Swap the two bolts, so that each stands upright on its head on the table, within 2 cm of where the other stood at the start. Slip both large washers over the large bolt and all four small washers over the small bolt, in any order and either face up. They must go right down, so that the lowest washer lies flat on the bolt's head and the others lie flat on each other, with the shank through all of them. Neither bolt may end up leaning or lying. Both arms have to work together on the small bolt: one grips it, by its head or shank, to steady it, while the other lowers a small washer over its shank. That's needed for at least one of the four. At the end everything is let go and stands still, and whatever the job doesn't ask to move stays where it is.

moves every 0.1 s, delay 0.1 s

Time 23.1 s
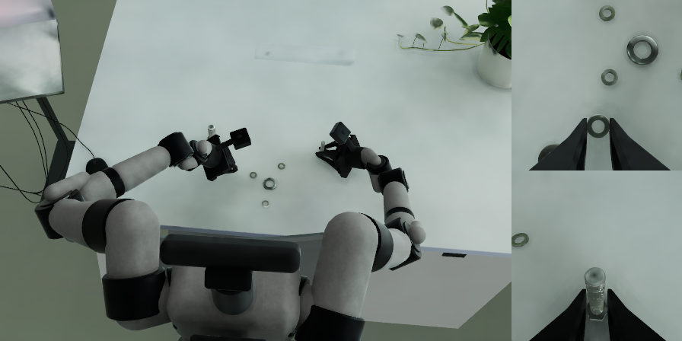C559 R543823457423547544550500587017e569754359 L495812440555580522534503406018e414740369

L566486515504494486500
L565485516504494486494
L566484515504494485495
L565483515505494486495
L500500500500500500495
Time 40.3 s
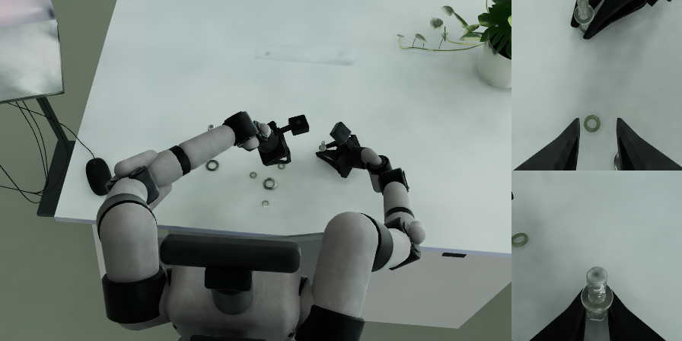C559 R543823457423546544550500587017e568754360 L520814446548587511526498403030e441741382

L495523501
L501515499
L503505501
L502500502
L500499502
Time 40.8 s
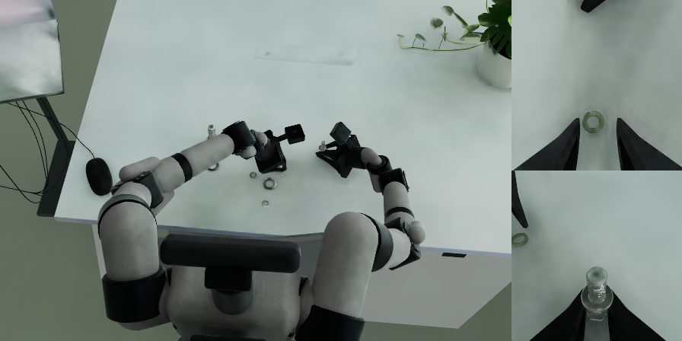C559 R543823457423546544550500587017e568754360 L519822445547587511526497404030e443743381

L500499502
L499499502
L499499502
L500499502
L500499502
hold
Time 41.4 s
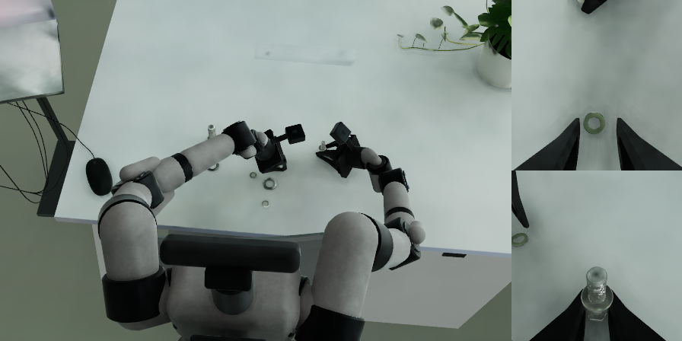C559 R543823457423546544550500587017e568754360 L518822446547588511526498404030e443743381

hold
hold
L500502501
L500504502
L499505503
L499504502
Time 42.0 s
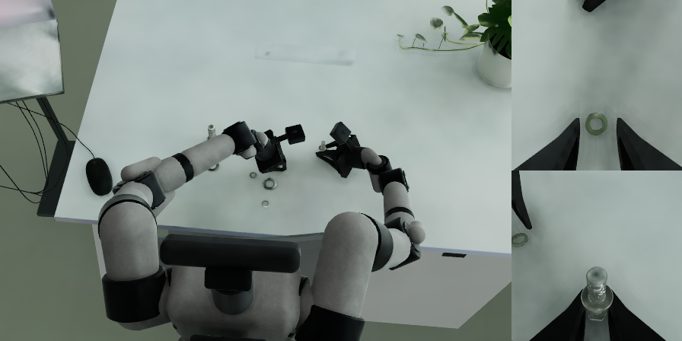C559 R543823457423546544550500587017e568754360 L518823446547588511526499403030e444743381

L500505500
L500505500
L500504500
L500503501
L500502500
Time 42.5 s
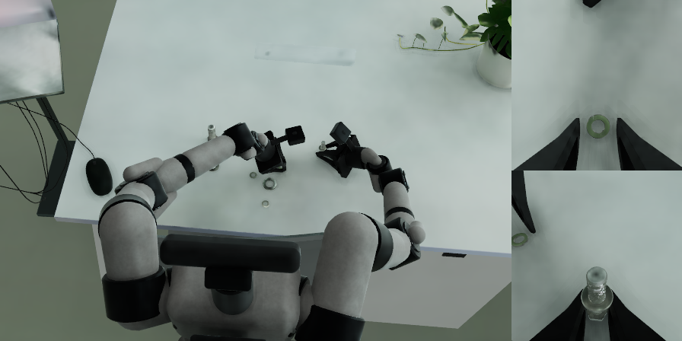C559 R543823457423546544550500587017e568754360 L519824447547588511525499403030e445743381

L499502499
L499502499
L499502499
L499502499
L500502499
L499502499
L499502499500500500495
L499502499500500500495
L499502499500500500493
L500502499500500500493
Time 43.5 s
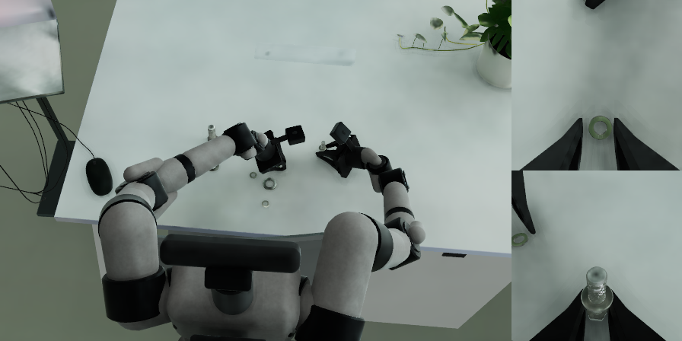C559 R543823457423546544550500587017e568754360 L519824447547588511525499403025e445744381

L500502498499500500493
L499502499499500500493
L499501499499500500493
L499502499500500500495
L499501499500500500495
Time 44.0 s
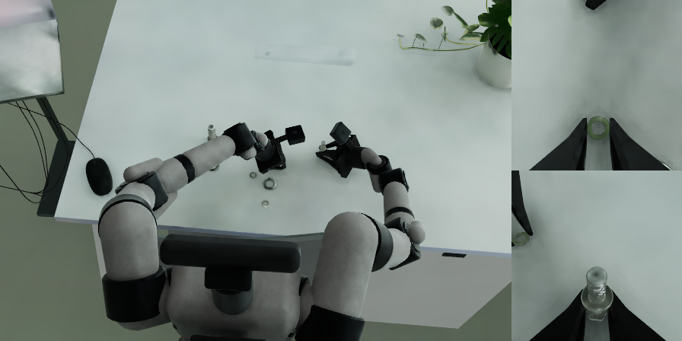C559 R543823457423546544550500587017e568754360 L519824447547587511525499403018e445744381

L499501499500500500507
hold
hold
hold
L502492500
L503483500500499498500
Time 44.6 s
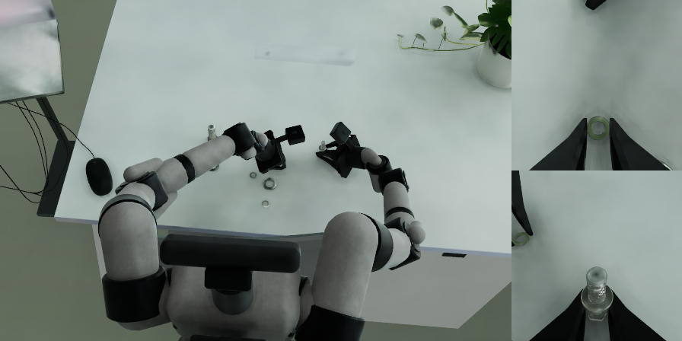C559 R543823457423546544550500587017e568754360 L519824447547587511525499403018e444744381

L509473503503497493500
L516466508506495489500
L522467512508493483500
L526471512508491479500
L526476510508491479500
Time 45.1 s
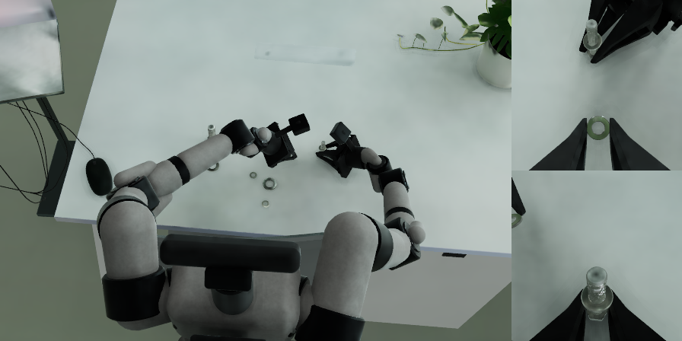C559 R543823457423546544550500587017e568754360 L528811449564573523534500406018e441748378

L526478508508492481500
L523479508507493484500
L521480508505494486500
L521487508504497489500
L519496509503498493500
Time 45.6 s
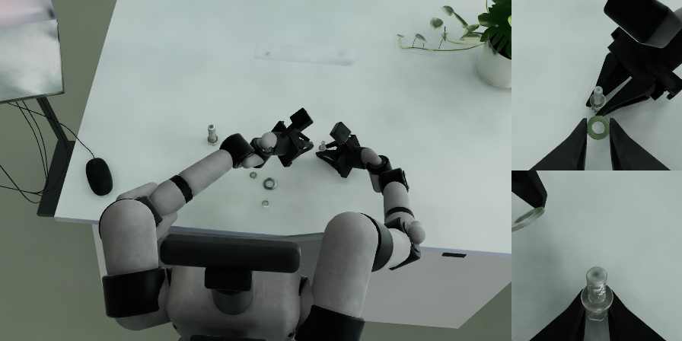C559 R543823457423546544550500587017e568754360 L539804452578551537543499410018e442757374

L512505508502498497500
L508506506
L505500506
L503494505
L502491505
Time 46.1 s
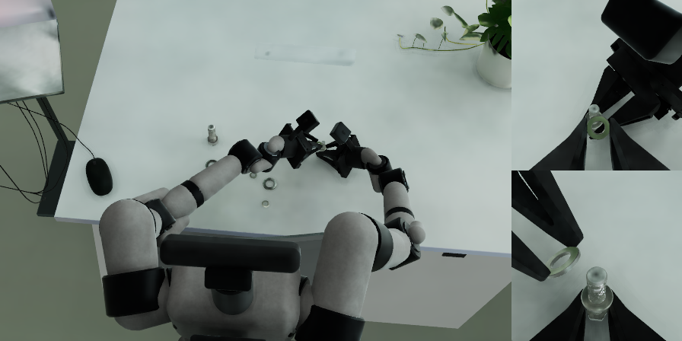C559 R543823457423546544550500587017e568754360 L542808453578550538545499411018e447759373

L501492505
L501493505
L501493505
L501495503
L500497501
L500497501
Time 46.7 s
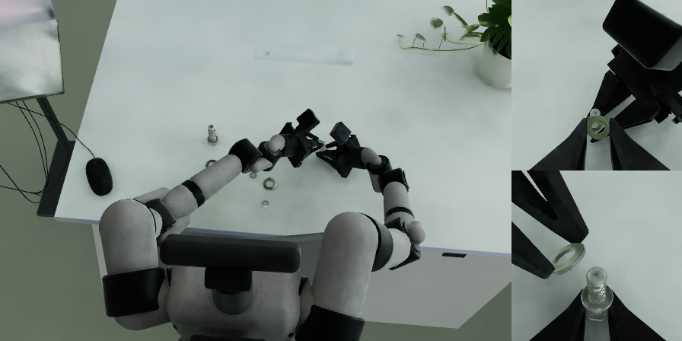C559 R543823457423546544550500587017e568754360 L543808454578549539545499411018e448758373

L499498502
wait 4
L501502501
L503503502
L505503502
L506501501
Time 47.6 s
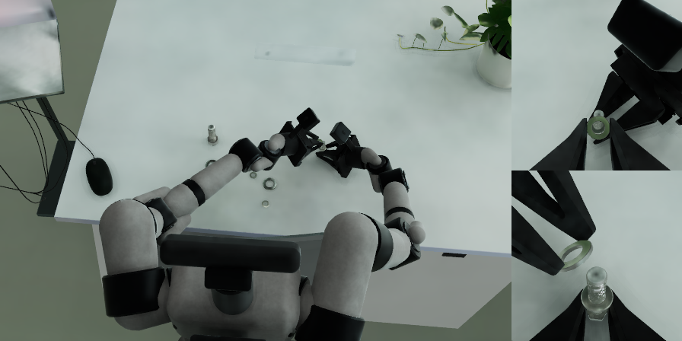C559 R543823457423546544550500587017e568754360 L543808455578549539545499411018e449758374

L505501501
L504502502
L504503501
L504503501
L504503501
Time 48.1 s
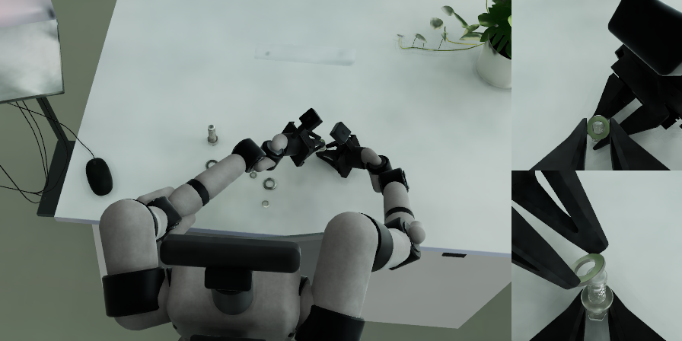C559 R543823457423546544550500587017e568754360 L545809456578549539545499411018e451758374

L503503501
L502504500499500501500
L502504500499500502500
L502504500496500507500
L503504500494500512500
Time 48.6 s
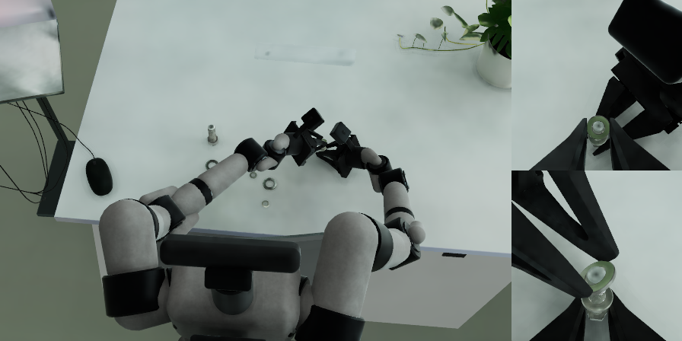C559 R543823457423546544550500587017e568754360 L546810456577552538545499410018e453757375

L500500500500500500500
L500500500500500500500
R498502497 L500504498
L500502499498500503500
L500502498
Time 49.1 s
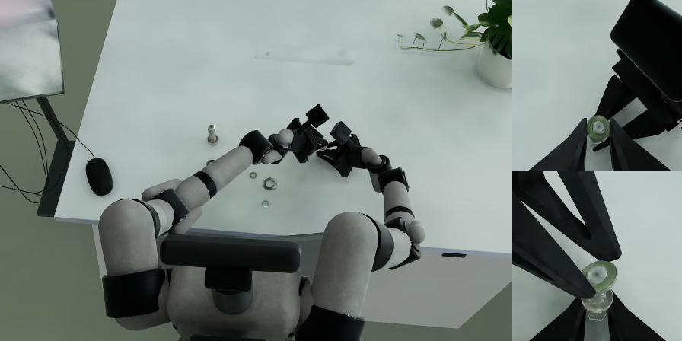C559 R543823458424547545550499586017e569754360 L546810456574556536544499410018e454755376

L500502499
hold
L499504497502499497500
L499505496504499493500
L499504499501499500500
R498501499 L501505499495499509500
L501505500492499515500
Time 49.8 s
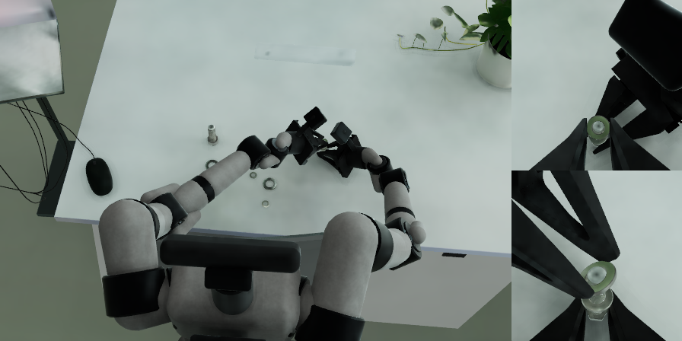C559 R544823458424547545550499586017e569754359 L546810456574556537545499411018e455754376

L501505500493500516500
L501506499493500516500
L501503500493500516500
L502502499494500512500
L504500499496501508500
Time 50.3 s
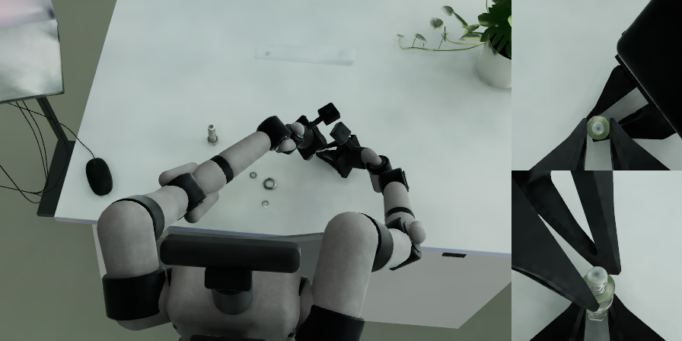C559 R543823457423547544550500587017e569754359 L546812456556578528545500411018e465745381

L502502500498500504500
L502504499
L502503499499500501500
L501505498
L502505499
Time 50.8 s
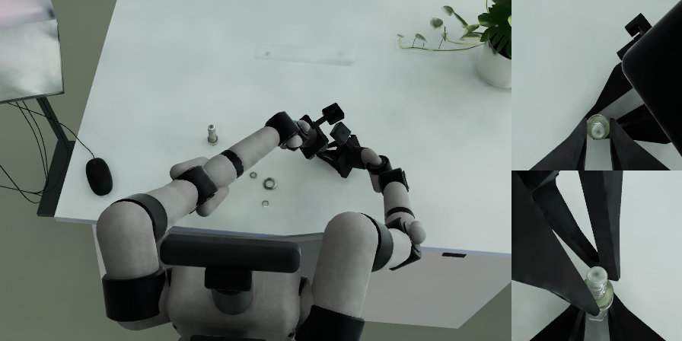C559 R543823457423547544550500587017e569754359 L546814456552581526546500411018e470741382

L502506499
L502504499
L502501499
L502501499
L502501499
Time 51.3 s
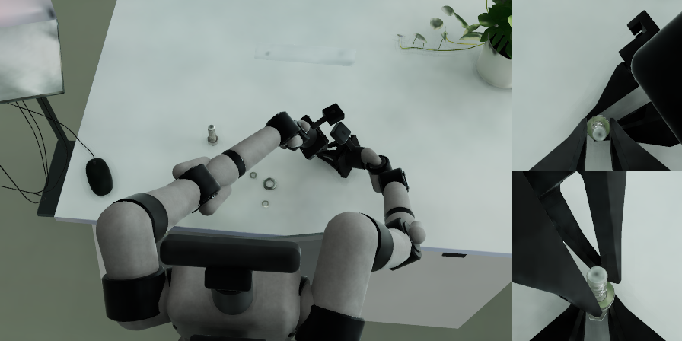C559 R543823457423547544550500587017e569754359 L546815456552581526545499411018e471741382

L502501499
L502501499
L502501499
L502501499
L501501499501500500514
L501501499500500500513
L501502498499500499508
L503501496
L504501495
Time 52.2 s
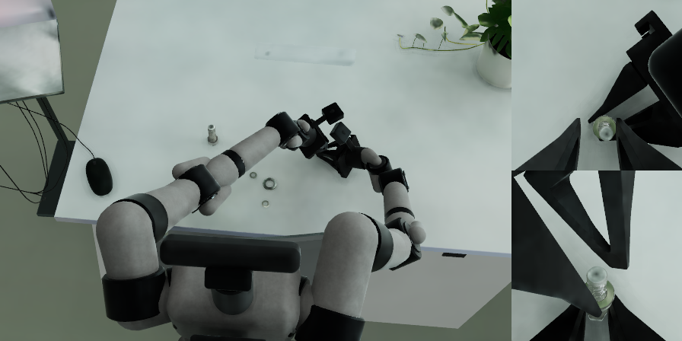C559 R543823457423547544550500587017e569754359 L545815458551581528546502411029e469741382

L503502495
L497497493
L491492490
L481488488499501501500
L470489491
L454498492500502504500
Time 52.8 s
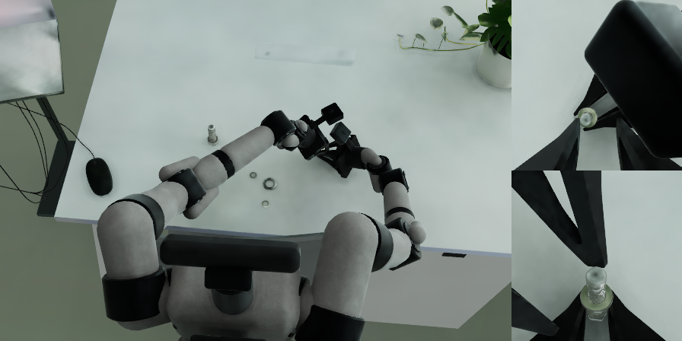C559 R542823457423546544550500587017e569754359 L543809452555580524543498410030e459744382

L446507490500504506500
L437511485499506507500
L434509484499507507500
L436506486499507506500
L440506487499506506500
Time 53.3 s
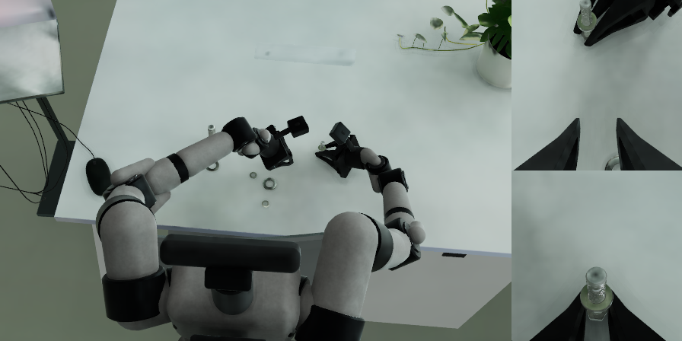C559 R542823457423546544550500587017e569754359 L516813443551585516532498405030e436743379

L451505489500505505500
L461505491500504504500
L475512495500503502500
L485519499
L492519501
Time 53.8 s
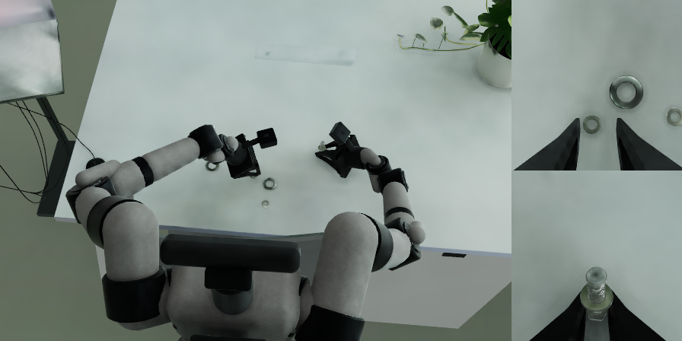C559 R542823457423546544550500587017e569754359 L501817439548587512526499403030e423739376

L496519498
L501510499
L501502501
hold
L498500501
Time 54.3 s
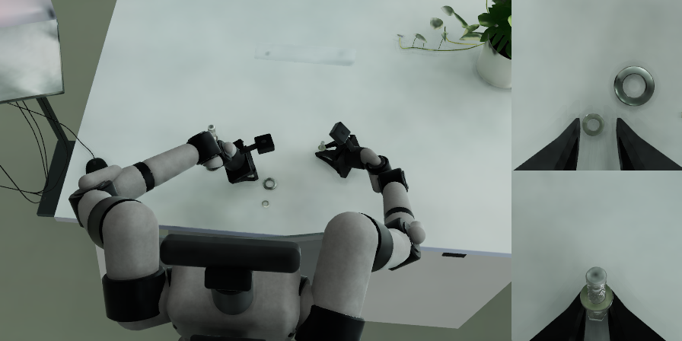C559 R542823457423546544550500587017e569754359 L500822438548587511526498404030e424741375

L498500501
L498500501
L499500502
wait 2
L499502502
L498503504
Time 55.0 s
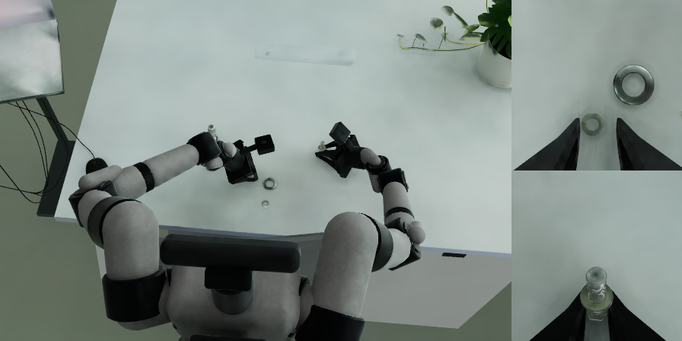C559 R542823457423546544550500587017e569754359 L500823438548587511526498403030e424742375

L498504504
L501503503
L502503501
L503503500
L501504500
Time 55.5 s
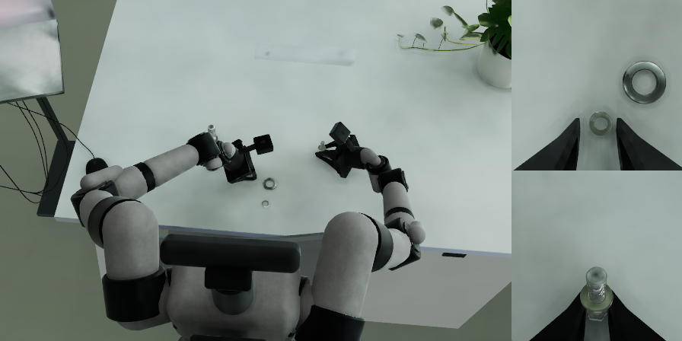C559 R542823457423546544550500587017e569754359 L499824440547587512526500403030e425742375

L501503500
L501502500
L501502500
L501502500
L501503499
L501502500
L501502500
L501502500
L501500499
L501498499
L503497499
L503499499
L502500499
L502501499
L502502499
L503503499
L504502498
L504502498
L503502498
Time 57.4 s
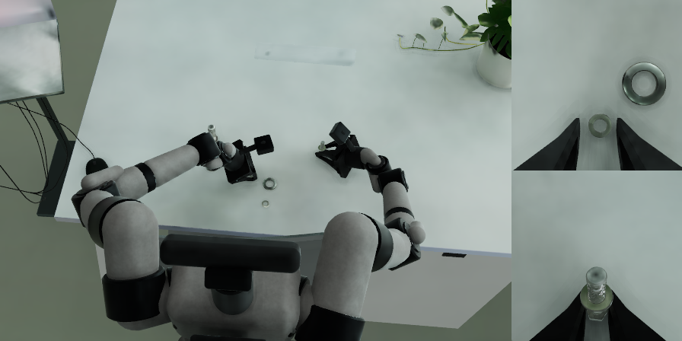C559 R542823457423546544550500587017e569754359 L499824440547587512526499403030e425742375

L502502498
L502502498
L503502498
L503502498
L502502499
L503501499
L502501498
L502501498499500500495
L502501499500500500495
L502501499500500500493
L500501499499500500493
L499501499500500500493
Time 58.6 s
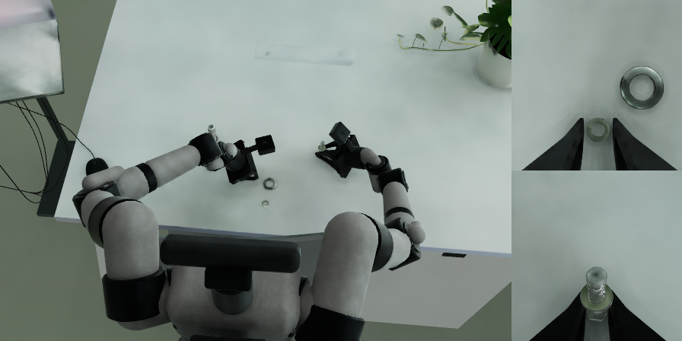C559 R542823457423546544550500587017e569754359 L500824440548587512525499403020e426742375

L499501500500500501493
L499501500500500501493
L499501500500500500495
L499501500500500500507
hold
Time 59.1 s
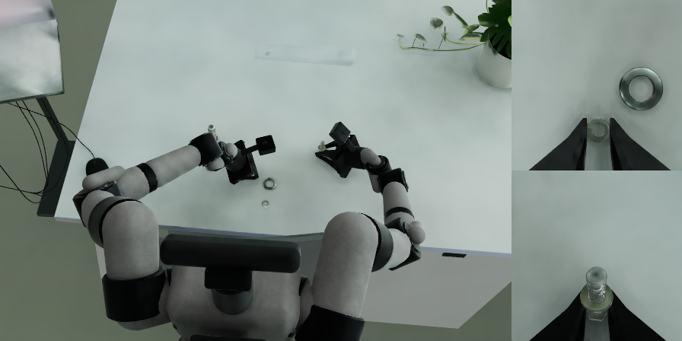C559 R542823457423546544550500587017e569754359 L500824439547587512525499403019e426742375

L498501500
hold
hold
L499501500500500500514
L499501500500500500509
hold
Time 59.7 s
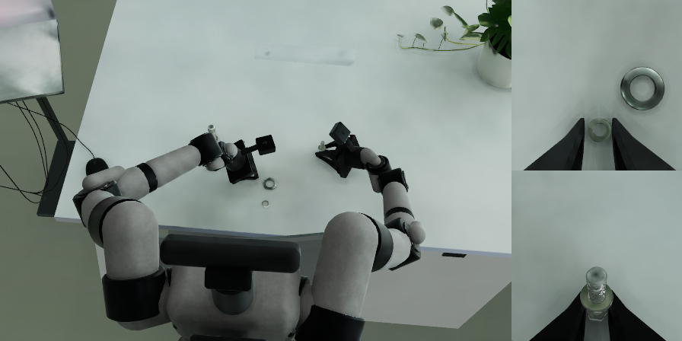C559 R542823457423546544550500587017e569754359 L500824440547587513525500403028e426742375

L500501498
L500501498
hold
L499501498
L499501497
L499501497499500500495
L499501498499500500495
L499500498499500500493
L499500499500499500493
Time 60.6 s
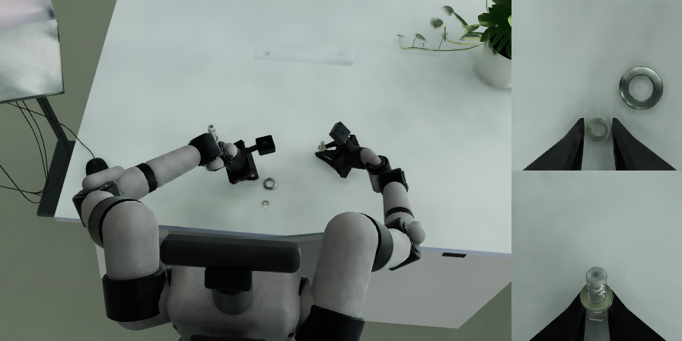C559 R542823457423546544550500587017e569754359 L500824439548587512525499403021e426742375

L499500499500500500493
L499500500500500500493
L499501499500500500495
L499500500500500500495
L498501499500500500507
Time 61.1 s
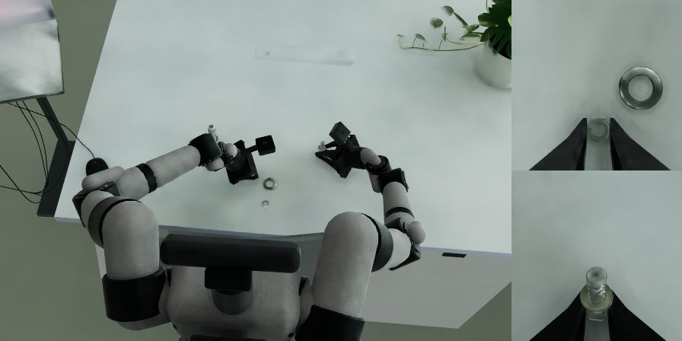C559 R542823457423546544550500587017e569754359 L500824439548587512525499403019e425742375

L498500500
L498501500
L498501499
hold
hold
hold
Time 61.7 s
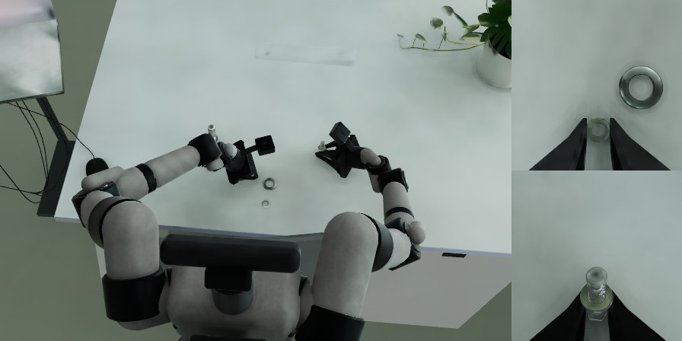C559 R542823457423546544550500587017e569754359 L500824439548587512525499403019e425742375

hold
L501491500
L502482501
L516473507502497495500
L532465515506496489500
L550464521508494482500
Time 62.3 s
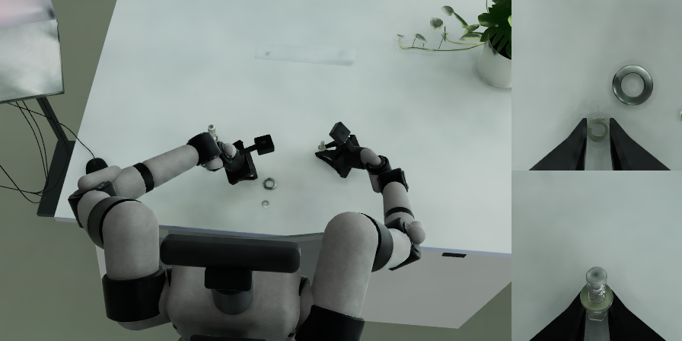C559 R542823457423546544550500587017e569754359 L502819440551585515529500404019e426744375

L563467522509493478500
L569470518508493476500
L567469518508493477500
L554473519507493481500
L548475517507494483500
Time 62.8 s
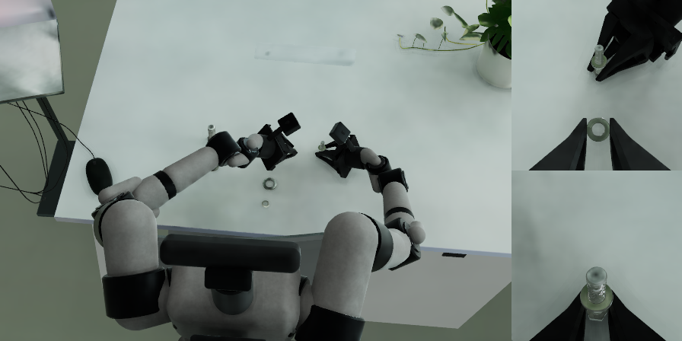C559 R542823457423546544550500587017e569754359 L531806449574559533541500409019e435753374

L536487515505496489500
L527498513503498493500
L518502511502499496500
L514501508
L510495505
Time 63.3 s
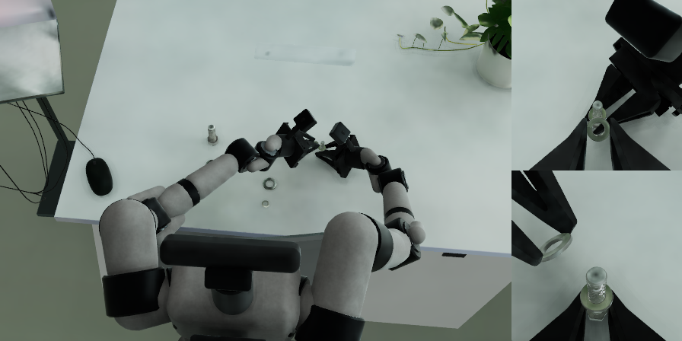C559 R542823457423546544550500587017e569754359 L541809453577550539545499411019e445758374

L507491505
L505490505
L505490505
L504491505
L504491505
L503493503
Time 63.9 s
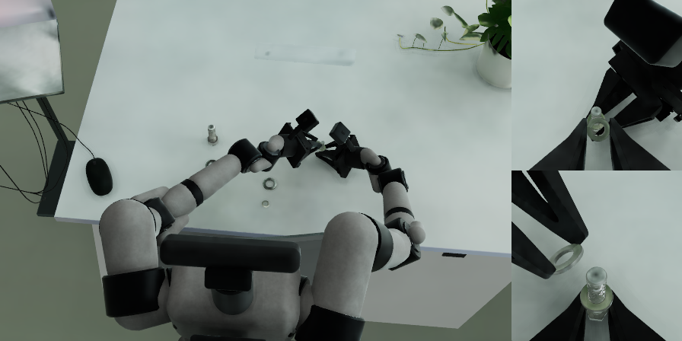C559 R542823457423546544550500587017e569754359 L542808454578549539545499411019e447758374

L502496502
L501497502
L501498501
hold
hold
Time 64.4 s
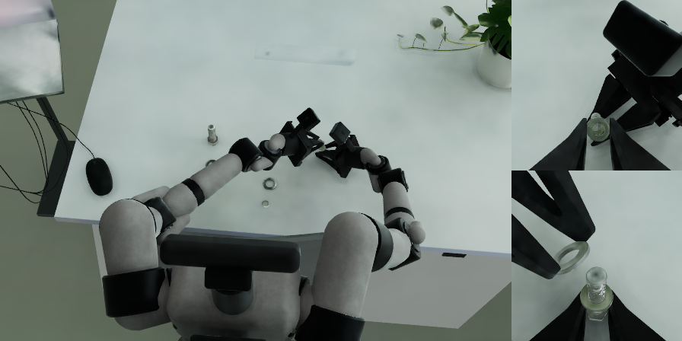C559 R542823457423546544550500587017e569754359 L543807454578549539545499411019e448758374

hold
L501501502
L502502503
L503502502
L504501502
L504501502
L504502502
